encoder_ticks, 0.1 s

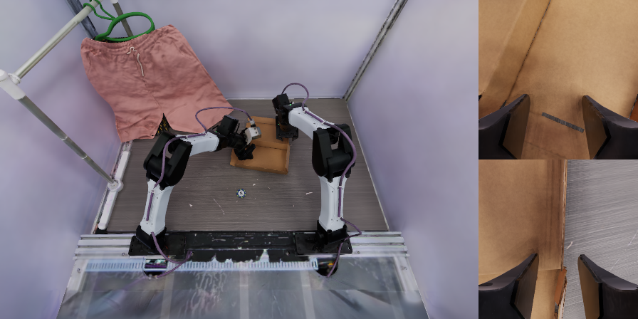R joints 16 126 97 -43 20 16, 457 -225 46, 38 -24 -89, -11 -97 22, 39. L joints -33 129 85 -4 35 30, 403 -51 21, 16 -78 -61, -98 -22 3, 55. Camera -116 -7 855, 49 1 -87, -1 -100 -1
2228,3476,3155,1556,2278,2231,39,1676,3513,3012,2005,2441,2392,55

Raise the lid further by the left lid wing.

2230,3456,3204,1478,2280,2240,40,1673,3523,3008,1988,2449,2387,55
